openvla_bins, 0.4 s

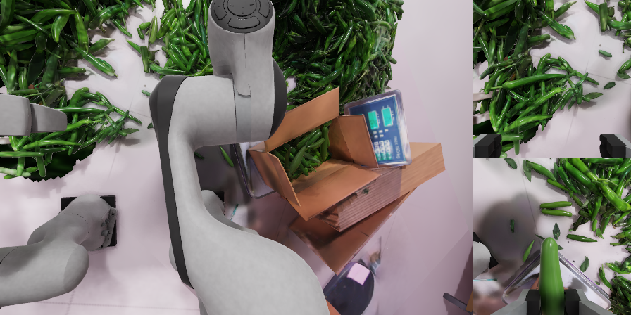R -1 -137 487, -2 9 100, 47 -88 9, 17. L -456 -81 400, -27 -10 96, 96 3 27, 78. Camera 826, 27 11 -96

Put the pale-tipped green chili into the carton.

196 143 118 133 116 140 49 128 128 128 128 128 128 255
